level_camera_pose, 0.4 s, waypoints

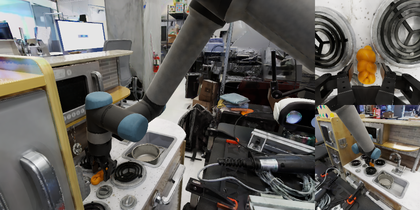R -205 455 490, -12 99 6, 84 13 -53, 51. Camera 482, 0 37 93, 100 0 0
R449614373488599506584513447051

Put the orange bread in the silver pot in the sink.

R449614373488599506584513447011
